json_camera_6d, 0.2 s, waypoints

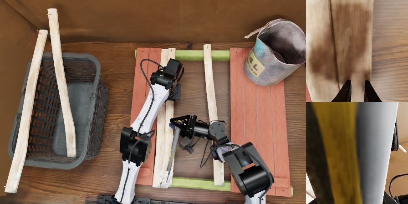R 79 85 1010, -95 -24 21, -4 -55 -83, 35. L 75 -28 1108, 13 18 97, 99 4 -14, 13. Camera 1128, -13 -26 -96
{"right": {"position": [0.079, 0.085, 1.010], "rotation": [-0.312, 0.801, -0.511, -0.045, -0.549, -0.834], "gripper": 0.035}, "left": {"position": [0.075, -0.028, 1.108], "rotation": [0.067, -0.982, 0.174, 0.989, 0.042, -0.144], "gripper": 0.013}}

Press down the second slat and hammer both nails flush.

{"right": {"position": [0.080, 0.087, 1.011], "rotation": [-0.251, 0.967, -0.040, -0.188, -0.090, -0.978], "gripper": 0.000}, "left": {"position": [0.075, -0.028, 1.119], "rotation": [0.068, -0.983, 0.170, 0.990, 0.045, -0.136], "gripper": 0.012}}
